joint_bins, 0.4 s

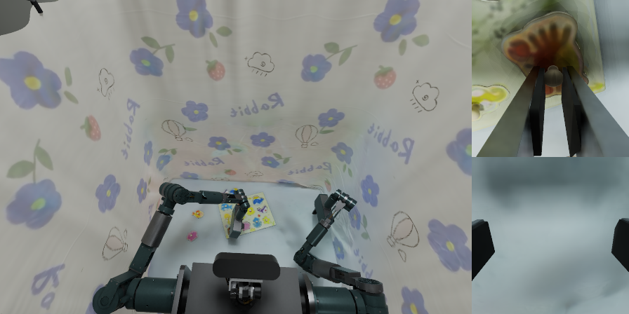R joints -68 105 121 -115 -27 127 48, 422 -405 77, -4 5 -100, -100 0 4, 80. L joints -22 110 52 -73 45 -61 -151, 365 65 30, -5 24 -97, -100 6 7, 11. Camera -71 21 1251, 62 3 -79, 5 -100 0

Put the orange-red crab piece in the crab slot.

128 128 128 128 128 128 128 255 131 124 127 127 134 128 127 0
